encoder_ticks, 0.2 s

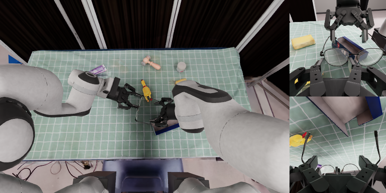R joints 31 -3 -18 -158 90 140 -7, 375 -58 117, 16 71 -69, -97 25 4, 85. L joints 26 22 -29 -134 -63 117 103, 431 27 122, -19 -88 -44, -98 21 1, 48. Camera 158 -14 880, 37 0 -93, 1 -100 0
2398,2016,1848,252,3067,3642,1972,85,2341,2300,1713,521,1332,3383,3222,48

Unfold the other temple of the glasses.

2381,2015,1834,242,3046,3628,1959,85,2341,2300,1713,521,1332,3383,3222,8
